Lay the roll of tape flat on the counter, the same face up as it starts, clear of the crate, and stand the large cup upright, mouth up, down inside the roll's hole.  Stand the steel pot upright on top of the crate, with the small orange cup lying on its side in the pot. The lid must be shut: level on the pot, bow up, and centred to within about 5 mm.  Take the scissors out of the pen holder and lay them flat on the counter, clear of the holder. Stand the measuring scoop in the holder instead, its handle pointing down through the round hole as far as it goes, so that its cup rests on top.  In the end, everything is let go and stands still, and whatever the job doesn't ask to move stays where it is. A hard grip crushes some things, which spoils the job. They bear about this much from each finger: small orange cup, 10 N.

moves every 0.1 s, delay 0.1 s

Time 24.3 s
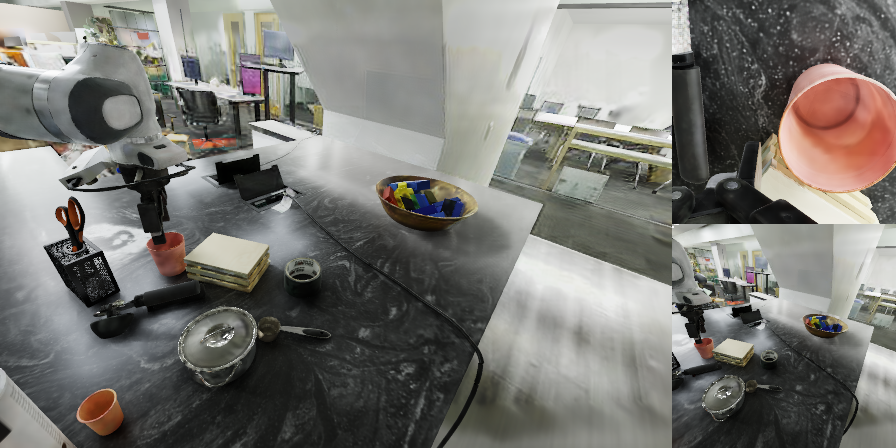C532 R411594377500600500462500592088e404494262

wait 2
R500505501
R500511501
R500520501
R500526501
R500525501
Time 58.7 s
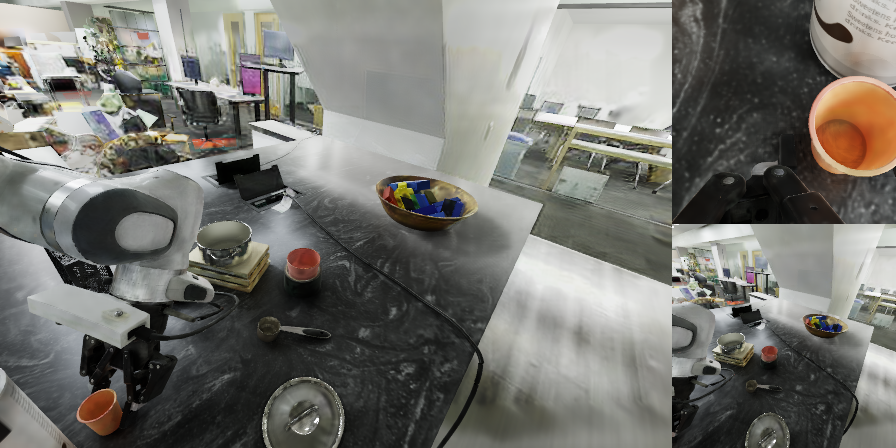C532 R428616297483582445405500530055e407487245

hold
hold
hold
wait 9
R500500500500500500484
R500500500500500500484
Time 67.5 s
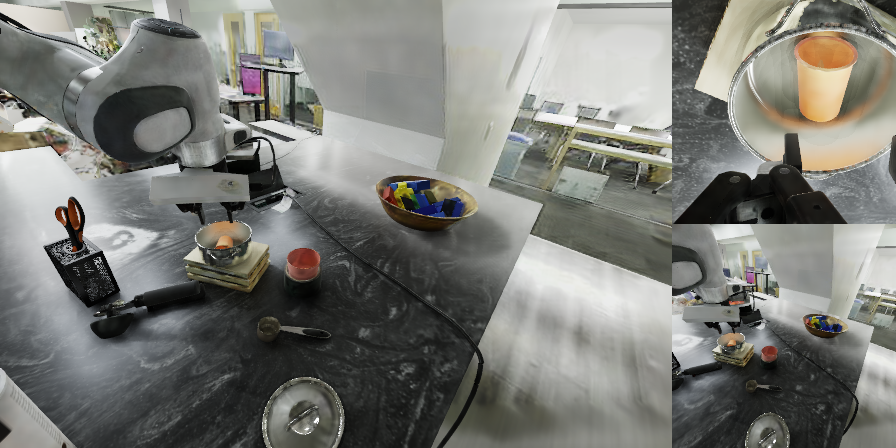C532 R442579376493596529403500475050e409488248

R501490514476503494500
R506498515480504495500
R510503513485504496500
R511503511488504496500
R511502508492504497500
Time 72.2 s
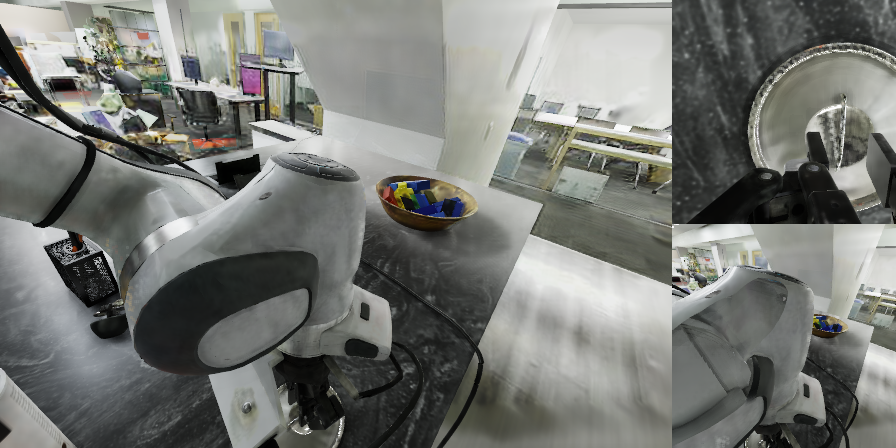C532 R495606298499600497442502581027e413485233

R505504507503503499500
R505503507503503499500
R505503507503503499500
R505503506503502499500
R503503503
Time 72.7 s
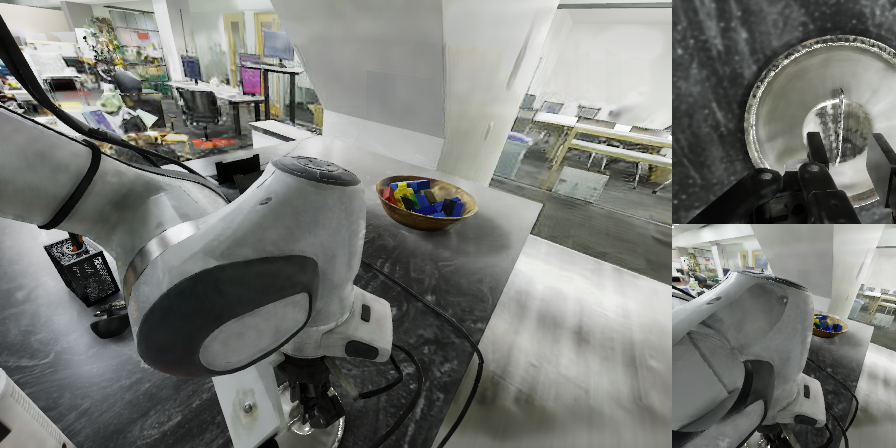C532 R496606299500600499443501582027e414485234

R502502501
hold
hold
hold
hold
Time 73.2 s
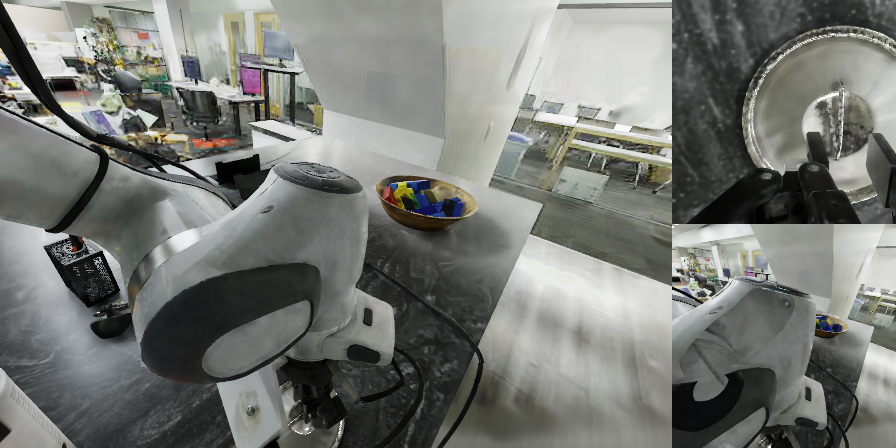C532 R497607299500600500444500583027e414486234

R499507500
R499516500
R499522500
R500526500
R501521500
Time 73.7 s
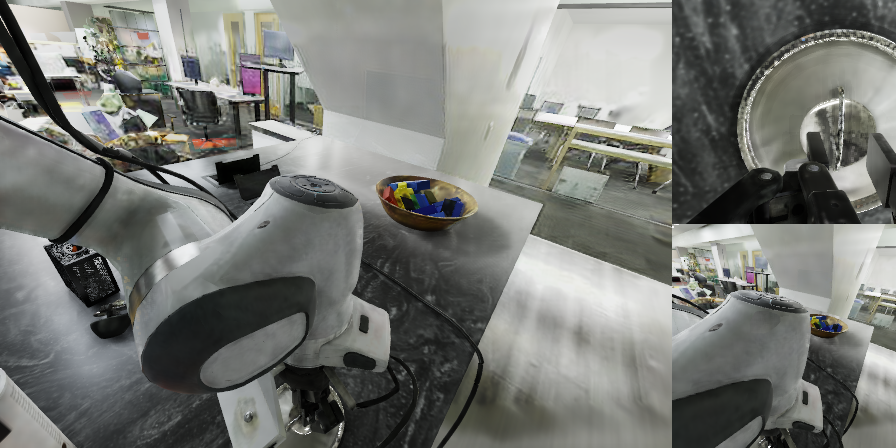C532 R497611299500600500445500583027e415486235

R501515500499498501500
R501508500
R501503501
R502501501500498500472
R502501501500498500472
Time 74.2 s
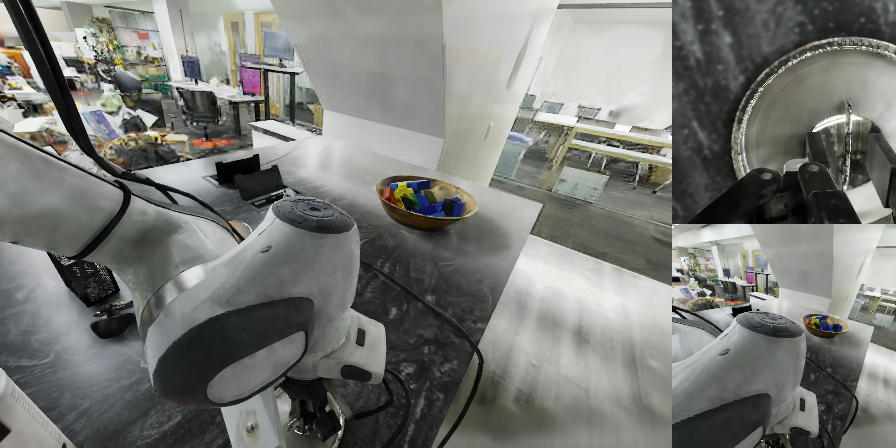C532 R496616299500600500445500583026e417487237

R501501501500498500476
R501501501500499500485
R501501500500500500495
hold
R501494501
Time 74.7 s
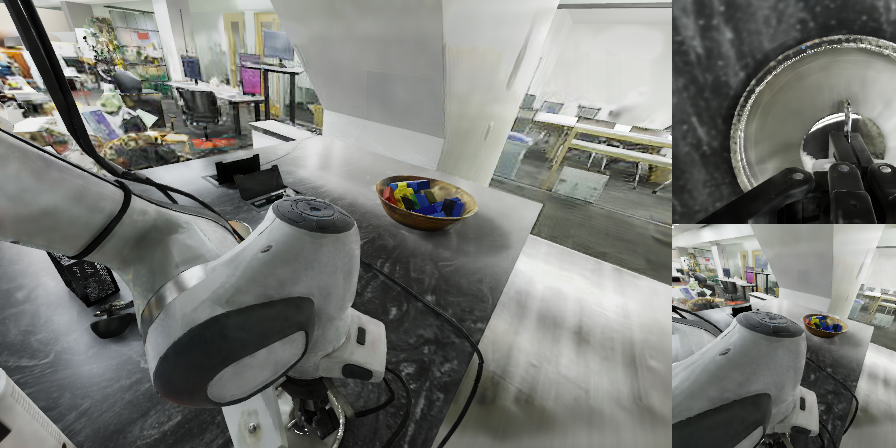C532 R497615299500600500443500582004e417487238

R500487502
R493479515
R485471526
R471461544
R461454556
R454449564
R453447565
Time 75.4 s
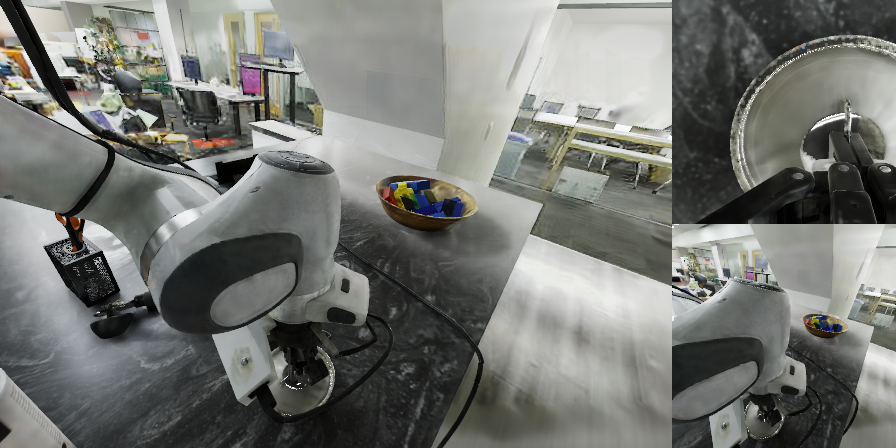C532 R490607314501600502442499581004e415487239

R453448564498503501497
R455450562498503501497
R455455563497503500497
R455461565497503500497
R454469567496503500497
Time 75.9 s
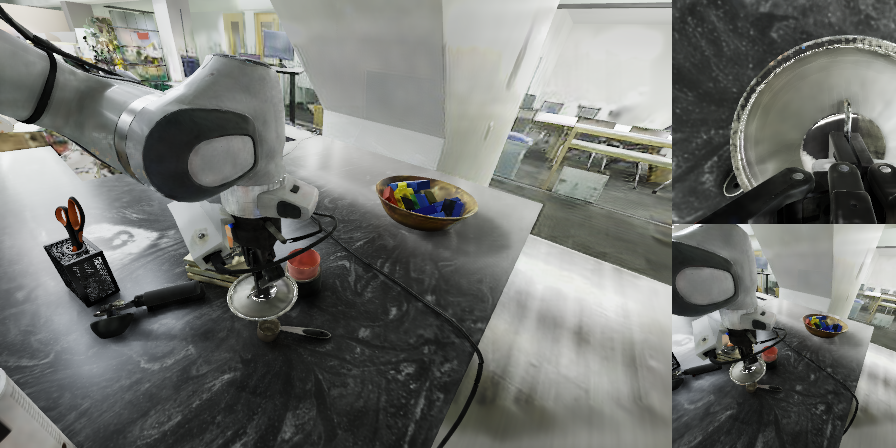C532 R472590341500600503441497581004e412487243

R454474569496503500497
R458479566496503500497
R462481563496503499497
R470484554495504498497
R476485546495504497497
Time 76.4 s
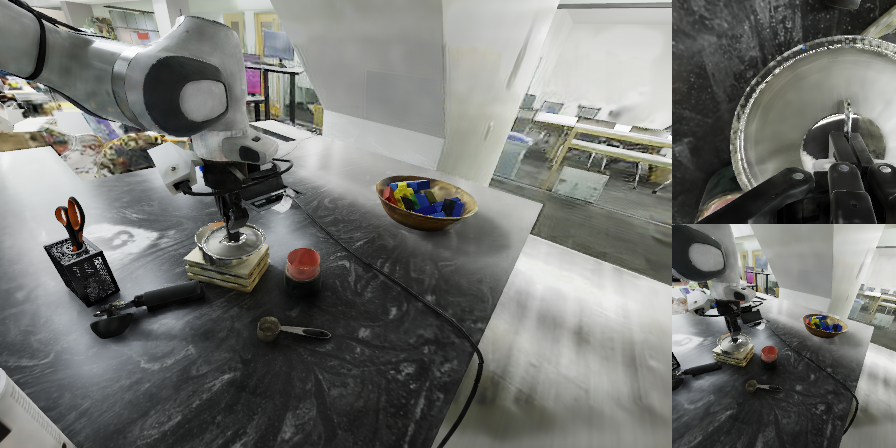C532 R453583367498600504441495580004e412491254

R484491534496504497497
R490496525496503497497
R496502513496503497497
R500506505496503497497
R502504500496503496497
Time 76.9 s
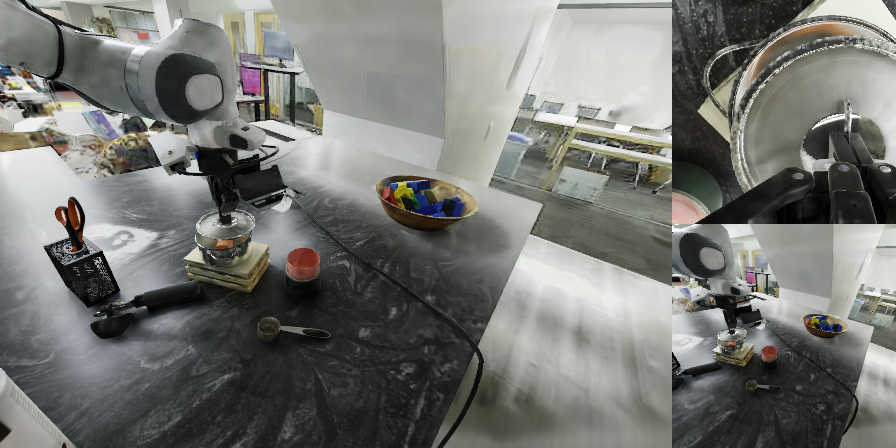C532 R445584380497600503441496581004e414497264

R503500497497503496497
R503495497497503496497
R503492498498503496497
R503491498498503496497
R503491497498503496497
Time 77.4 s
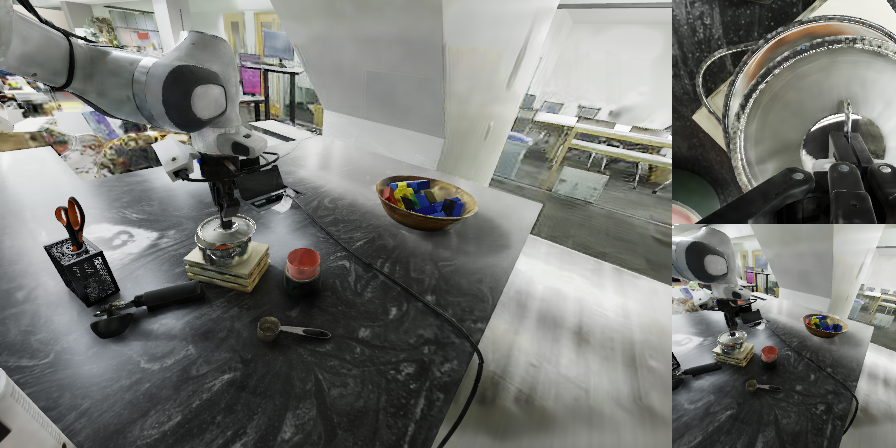C532 R445587380496600502442497581004e415498266

R503492497498503496497
R502493497498502497497
R500494496498501498497
R500496496
R501498496
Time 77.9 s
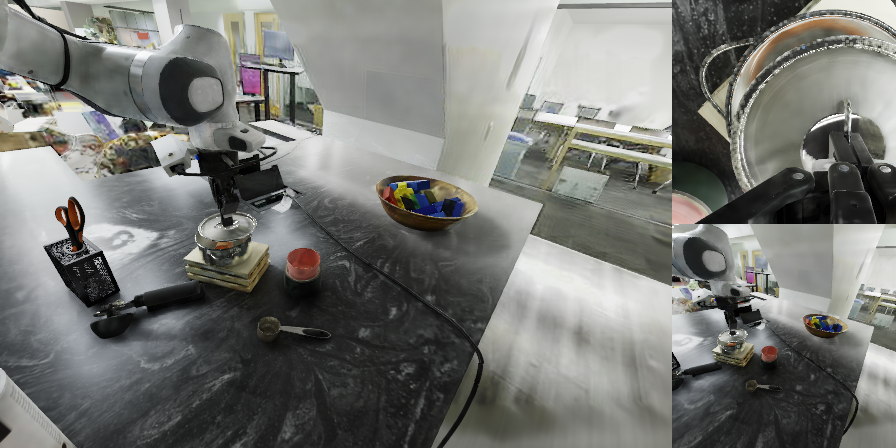C532 R446585381499600501443499582004e414498266

R501499497
R501499497
hold
hold
hold
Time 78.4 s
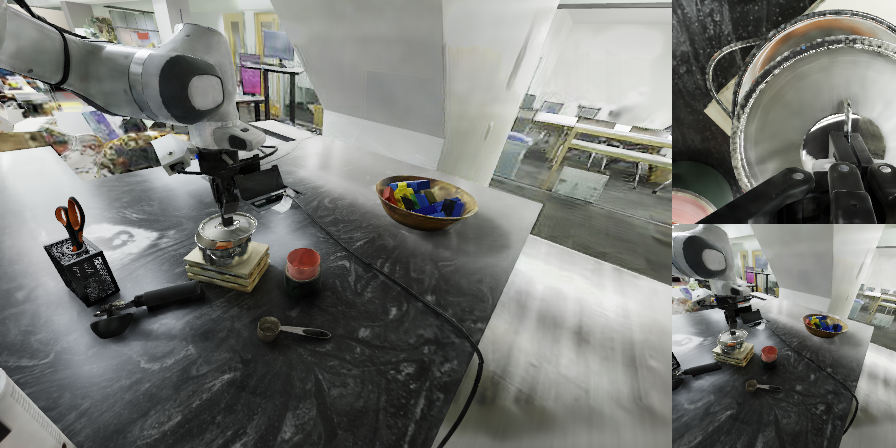C532 R446585380500600500444500583004e414498266

hold
hold
hold
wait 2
R498503497
R496505495
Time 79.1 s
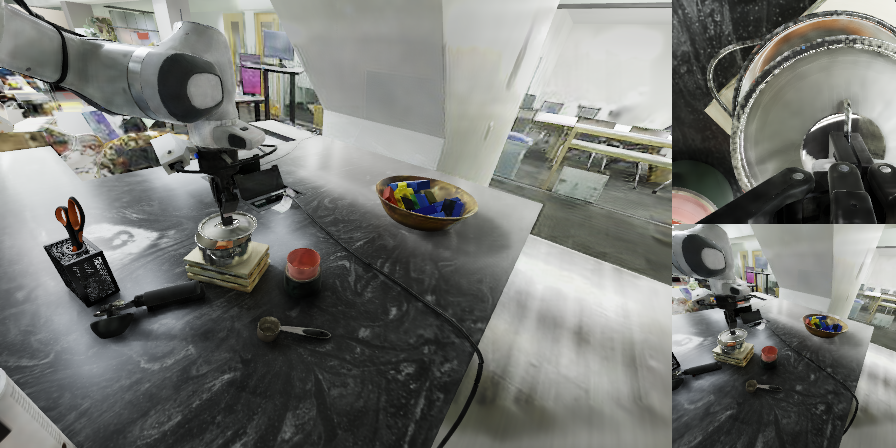C532 R446584380500600500444500583004e414498266

R494506494
R493506493
R495506496
R496506498
R498506502
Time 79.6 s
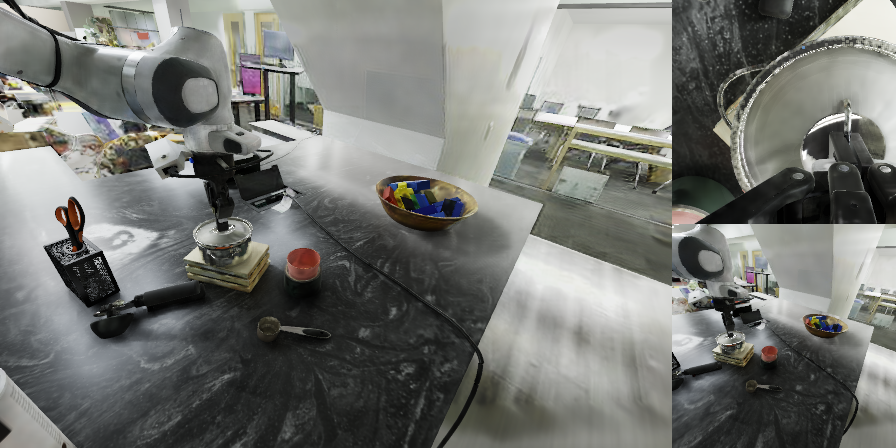C532 R444586377499600497443502582004e413497264

R499507504503500499497
R500506505503500499497
R500506506503501499497
R501504506503501499497
R501503506503501499497
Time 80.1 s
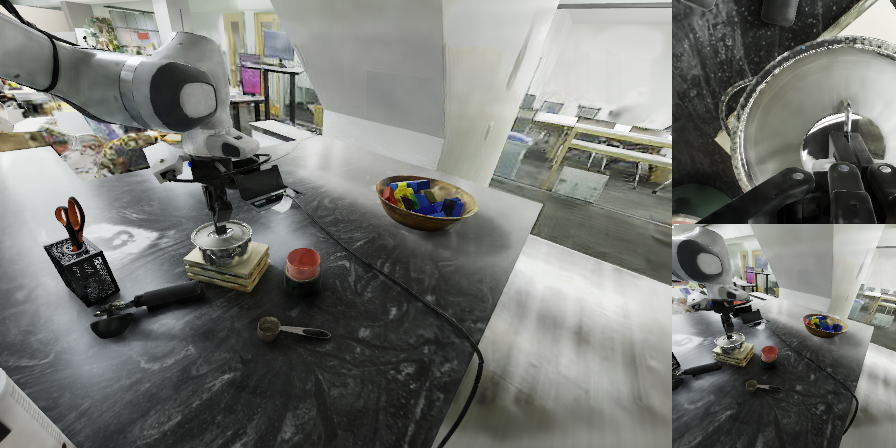C532 R444588376499600497443502582004e413497264

R501503506503501499497
R501503506503501499497
R501503506503501499497
R501503505
R501503503
R500503502
R500503501
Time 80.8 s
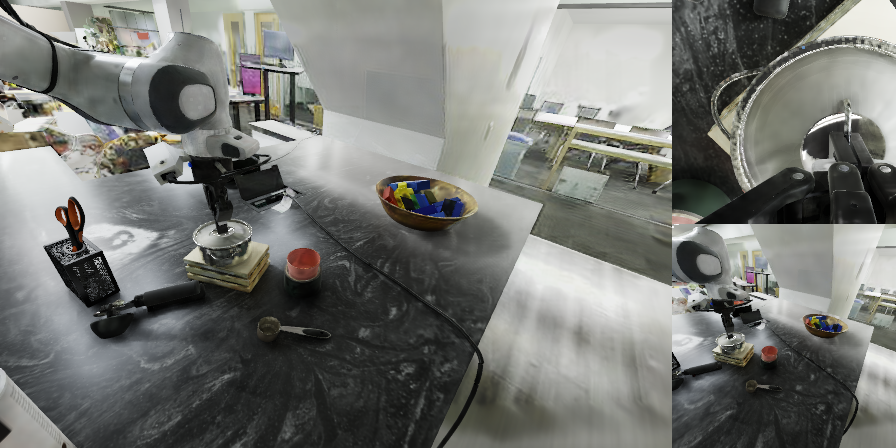C532 R444588377500600500443500582004e413496264

R500503501
R500503501
R500503501
R500503500
R500503500
R500503500
R500502500
R500502500
R500502500
R500502500
R500502500
R500502500
R500502500
R500502501
R500502501
R500502502
R499502502
R499502502
R499502502
R499502502500500501517
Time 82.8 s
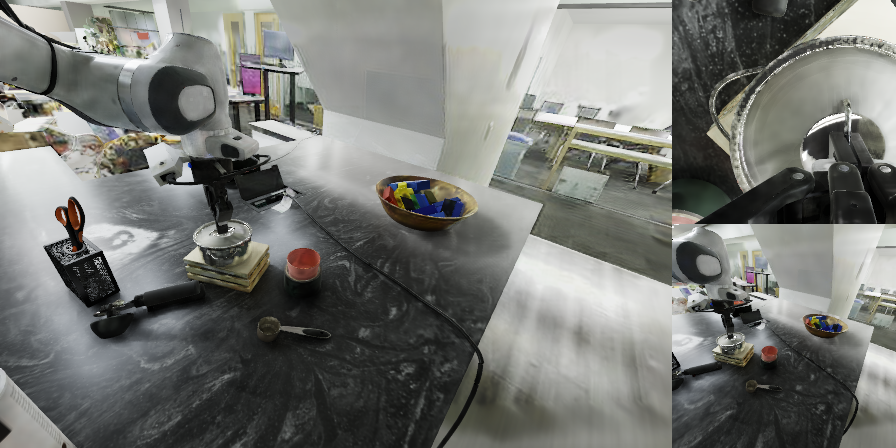C532 R444588377501600500444500583004e413496264

R499502502500500501517
R499502502500500501515
R501503500499500501506
R501495499
R501486499
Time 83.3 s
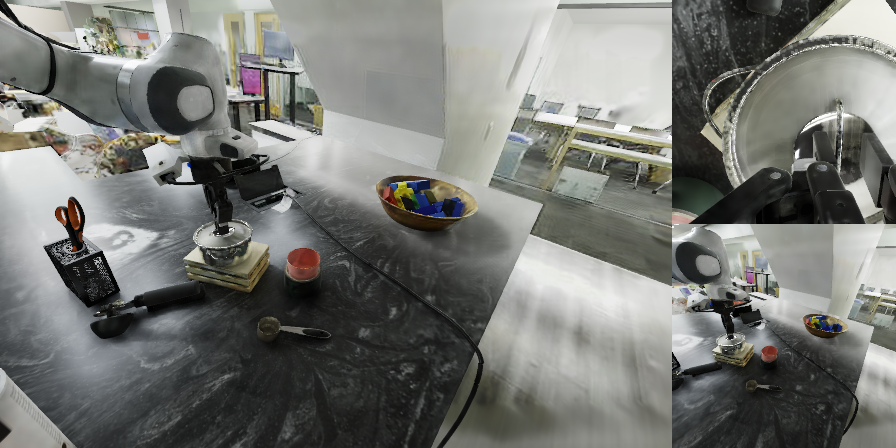C532 R443588378501600501443500582021e412496263

R490470496501496500540
R480455493503493499540
R460436488507487497540
R445422481511482495540
R428429471513478493540
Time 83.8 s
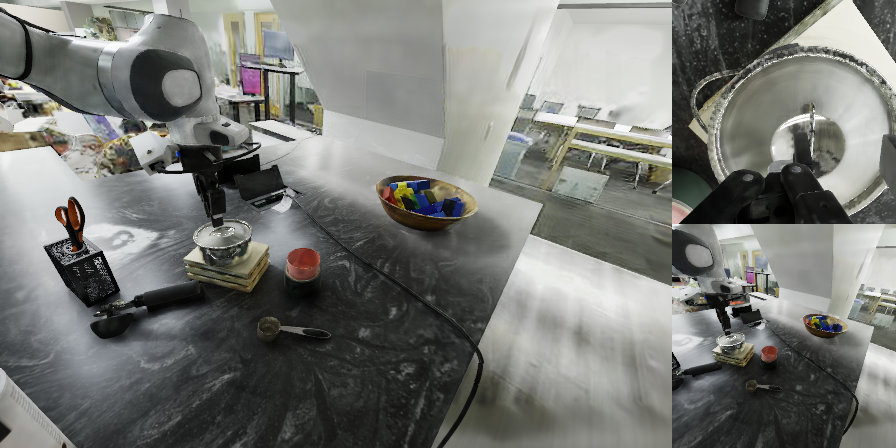C532 R438580379502600505438497579045e410494260

R418443465514476491537
R412464461514476490529
R412480459514477488520
R416489460514478487511
R421493461513479487500
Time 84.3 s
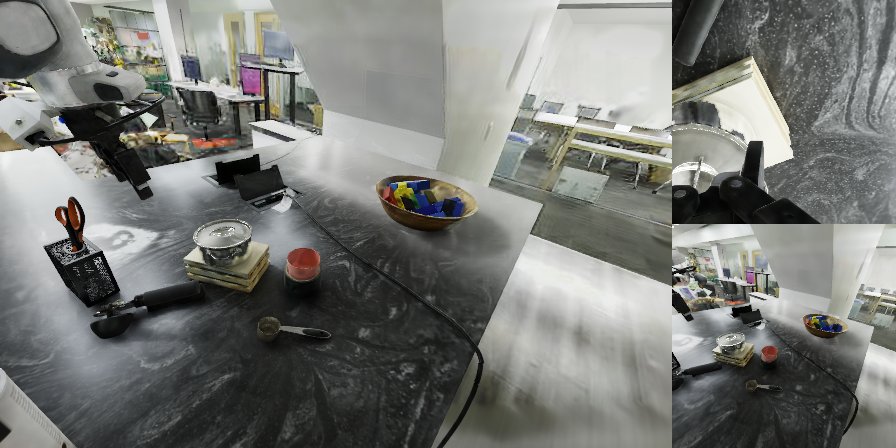C532 R404566372508597523418493557086e398485239

R431494465512482488500
R440493470511485489500
R458499480510489491500
R471505489508492492500
R488508498506496495500
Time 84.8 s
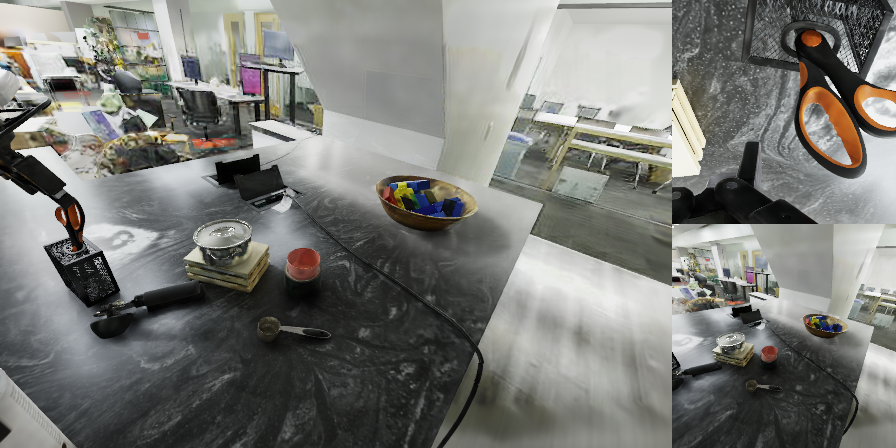C532 R377569362513592537407498536088e391483225

R498508504504499497500
R503502506503500498500
R504498508
R503494507
R503491507
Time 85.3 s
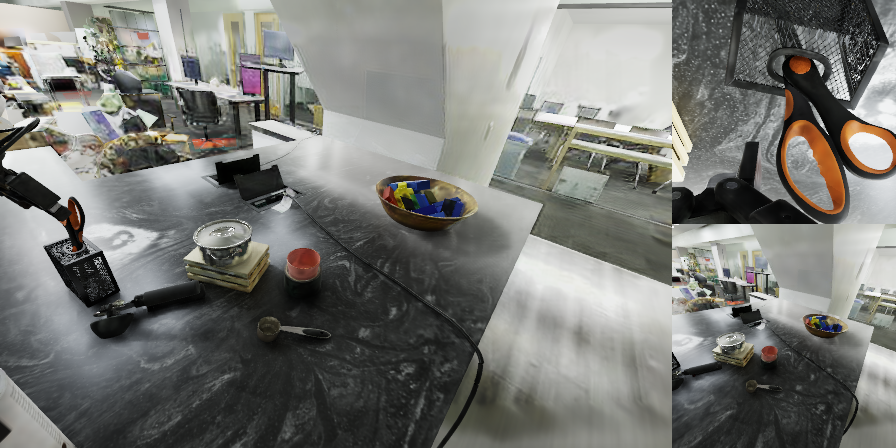C532 R374575362514591539406500533088e390483225

R503489506
R503489505
R502489505
R502489505
R502489505
R502490503
R501493502
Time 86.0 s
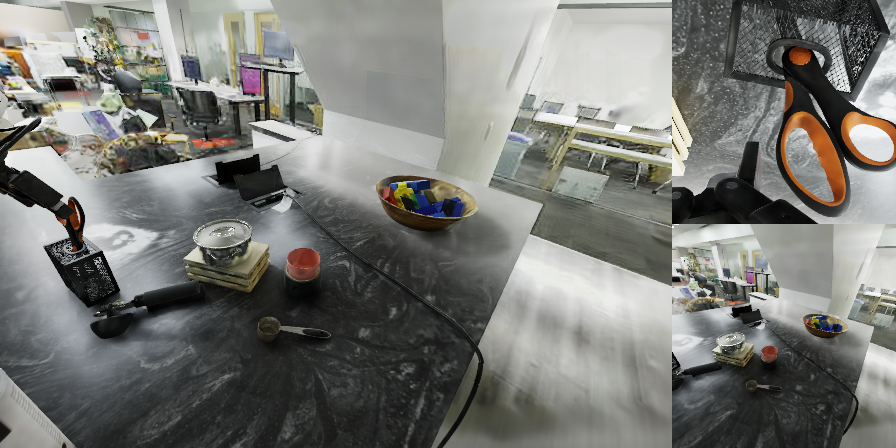C532 R375574363515590541406500533088e390483225

R501496499
R501499498
R501500498
R501501498
R501501498
R501501498
R501501498
R501501498
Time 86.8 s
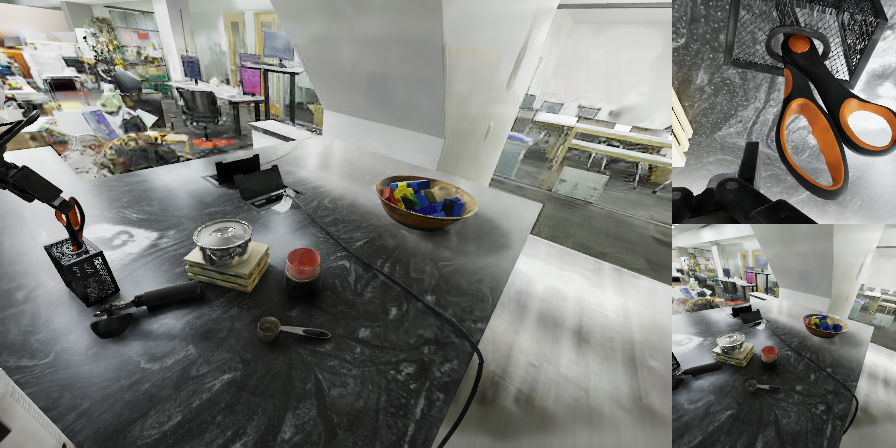C532 R375572364515590541406500534088e390483225

hold
hold
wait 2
R499504503501500499500
R500510506503500498500
R501519511503500498500
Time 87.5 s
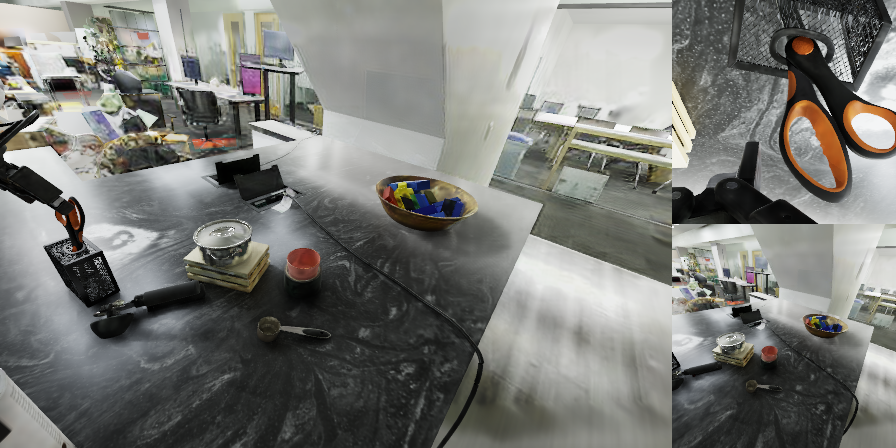C532 R375572363516590541406502534088e390483225

R501528516504500498500
R500529518503499500500
R498527517502499502500
R497520514502499503500
R496513512502499503500
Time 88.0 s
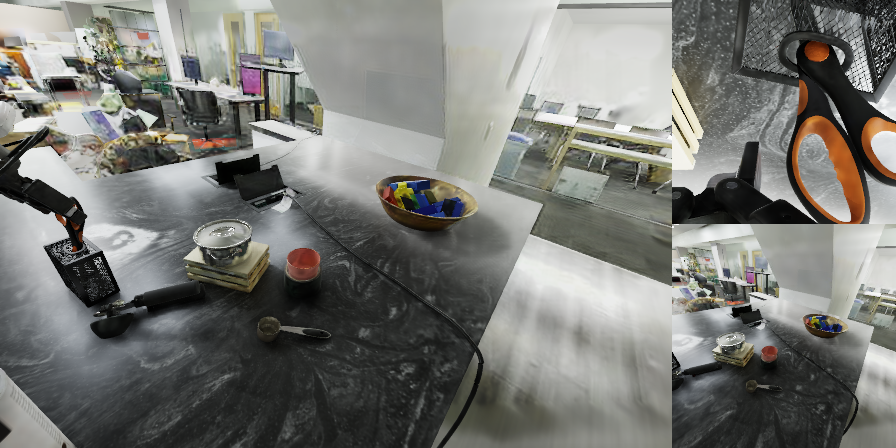C532 R378579366521588542407505535088e390483230

R494508510502498503500
R494505509502498503500
R494504508502498503500
R494504508502498503500
R494504508502498503500
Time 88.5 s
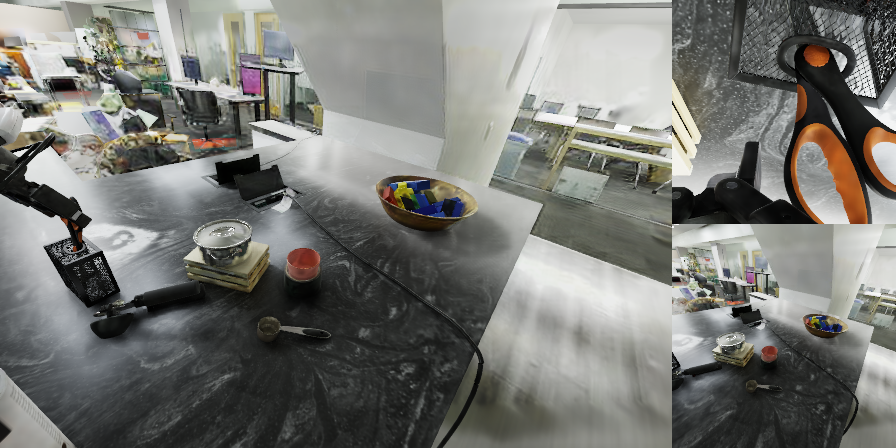C532 R378581367521588543407505536088e391484232

R495504506
R497503504
R498502502
R499500501
hold
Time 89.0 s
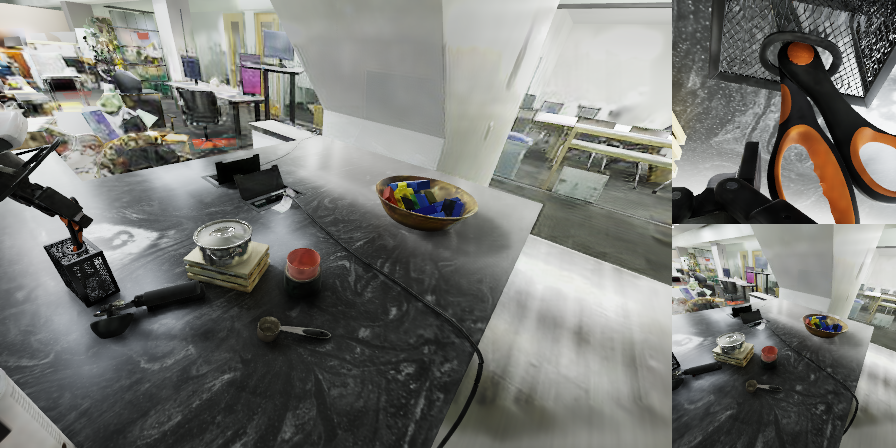C532 R376582368518588544406502534088e391484233

hold
hold
R501499500500500499460
R501499500500500499460
R501499499500500499460
R501499499500500500460
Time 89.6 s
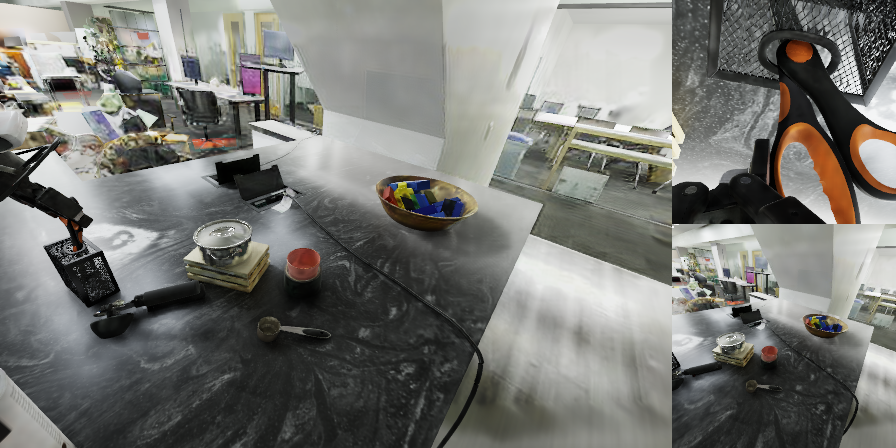C532 R376582369518588544406502534079e391484233

R499492502500500500460
R498485506500500500460
R495472511
R493462514
R491456516
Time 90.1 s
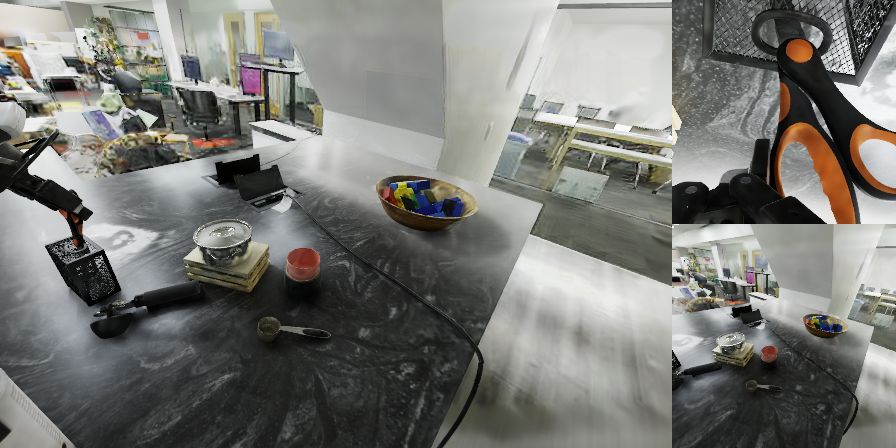C532 R376578371518587546406501534079e391484233

R489454516
R488455516497500500490
R487457516496500501490
R486460516496500501490
R486462516496499502490
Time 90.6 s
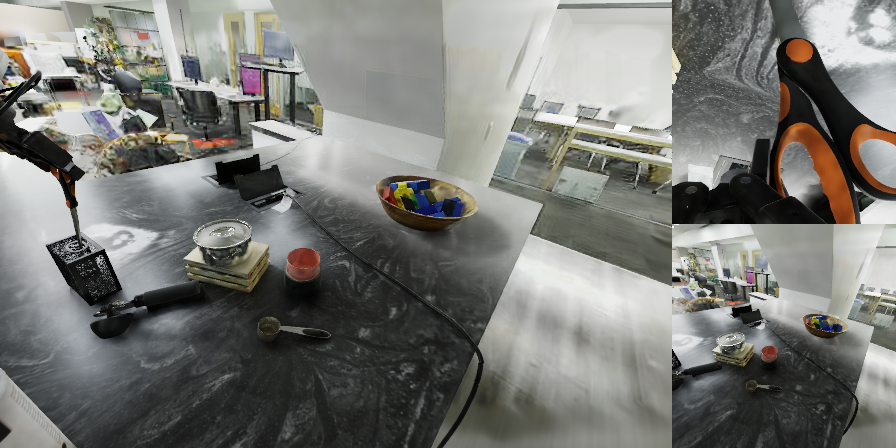C532 R374560378520586547406502535079e391484234

R493472509494499503490
R501481502492499503490
R519495485487499505490
R536505472483499506490
R554513457479499507490
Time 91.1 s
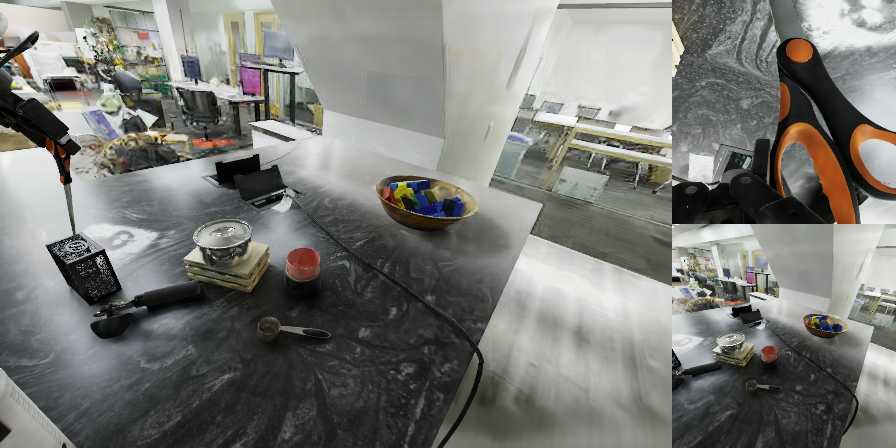C532 R375551380518589542406502535079e392484236

R564517446477498508490
R566521438476498509490
R565526433475498510490
R560532430475498511490
R556536430475498511490
